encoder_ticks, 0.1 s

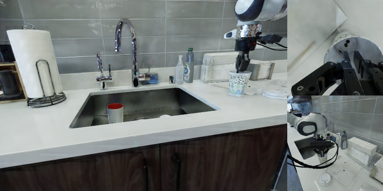R joints -7 0 -11 -131 1 133 -61, 492 -163 92, 0 0 -100, -65 76 0, 15. Camera 123 531 231, 85 -43 -32, -46 -89 -4
1967,2050,1922,559,2059,3556,1358,15

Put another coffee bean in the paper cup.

1967,2048,1922,563,2058,3548,1358,15
